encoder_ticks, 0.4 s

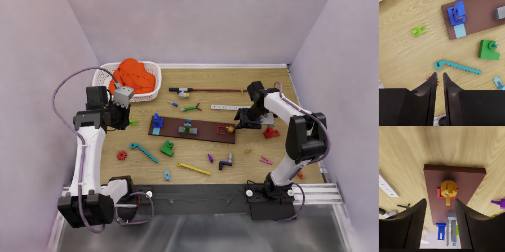R joints 10 98 68 -55 -7 104, 314 -194 75, 6 14 -99, -100 7 -5, 42. L joints 6 60 64 -56 18 23, 251 293 212, 59 -25 -76, -40 -92 0, 10. Camera -183 49 938, 49 -1 -87, -1 -100 1
2158,3163,2821,1423,1972,3233,42,2114,2733,2772,1406,2257,2309,10

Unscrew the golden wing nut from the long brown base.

2176,3176,2785,1441,1971,3273,43,2114,2733,2772,1406,2257,2309,10
